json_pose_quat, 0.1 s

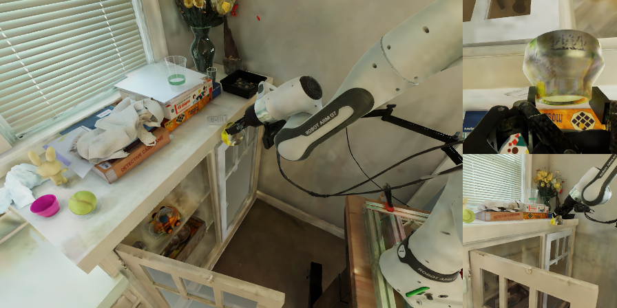R 615 -251 425, 66 -27 -70, 37 93 -1, 61. Camera 427 396 932, 21 -69 -69, -96 -29 0
{"arm": {"position": [0.615, -0.251, 0.425], "rotation": [0.381, 0.171, 0.905, -0.080], "gripper": 0.061}}

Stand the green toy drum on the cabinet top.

{"arm": {"position": [0.631, -0.293, 0.469], "rotation": [0.386, 0.198, 0.897, -0.085], "gripper": 0.021}}
